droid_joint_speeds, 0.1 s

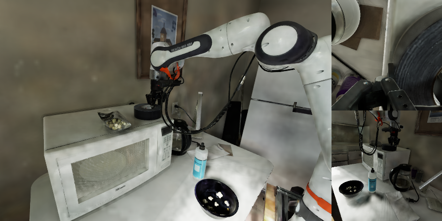R joints -11 26 12 -80 -7 110 8, 709 -21 340, 5 -2 -100, 11 99 -1, 42. Camera 190 538 573, 59 -75 -30, -77 -64 5

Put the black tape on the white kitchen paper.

[-0.02, -0.01, 0.01, -0.01, 0.03, 0.01, -0.02, 0.98]
